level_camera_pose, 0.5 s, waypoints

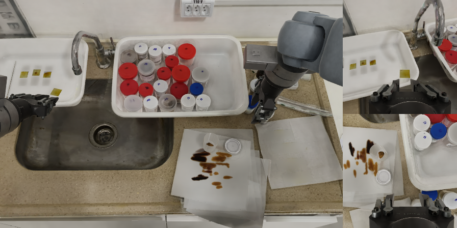R 216 738 357, -8 100 -2, 11 3 99, 52. L -311 711 387, 15 76 63, 97 0 -24, 24. Camera 836, 0 90 43, 100 0 0
R554685339492600498511503599052 L422678347515576563597500476024

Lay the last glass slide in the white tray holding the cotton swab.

R567687347500600500523500597054 L412687368500573568600500500013
